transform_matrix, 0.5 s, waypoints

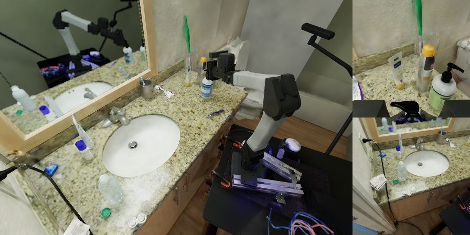R 280 -391 168, 55 -78 -30, -82 -58 0, 22. Camera 224 480 671, 20 -68 -70, -96 -28 0
matrix: 0.172 -0.816 0.552 0.280 -0.244 -0.578 -0.778 -0.391 0.954 -0.001 -0.299 0.168; gripper: 0.022

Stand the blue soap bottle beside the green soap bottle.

matrix: 0.110 -0.920 0.375 0.195 -0.259 -0.391 -0.883 -0.453 0.960 0.000 -0.281 0.177; gripper: 0.000
